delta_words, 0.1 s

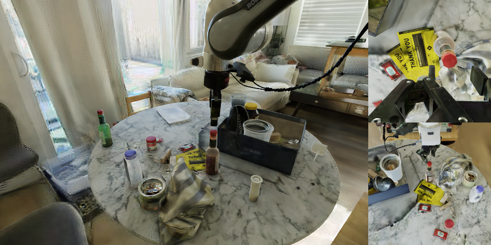R 92 305 614, -1 100 0, -9 0 -100, 52. Camera 526, -1 46 89, 100 2 0

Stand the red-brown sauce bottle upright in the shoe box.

R right 1 down 8 near 1 tipaway 0 close 1
